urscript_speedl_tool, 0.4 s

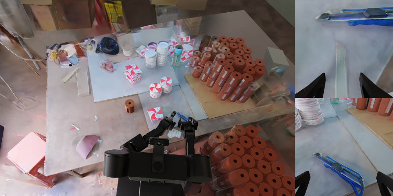R 328 1283 598, 8 37 92, 100 0 -8, 99. L 212 1357 608, 39 78 48, 79 -2 -62, 49. Camera 1384, 1 85 53, 100 -2 0

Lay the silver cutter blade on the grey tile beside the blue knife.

speedl(in_tool([0.000, 0.000, 0.000, 0.00, 0.00, 0.00]), a=5) # right
rq_move(2) # right
speedl(in_tool([0.026, -0.023, -0.169, 0.01, -0.02, 0.00]), a=5) # left
rq_move(129) # left
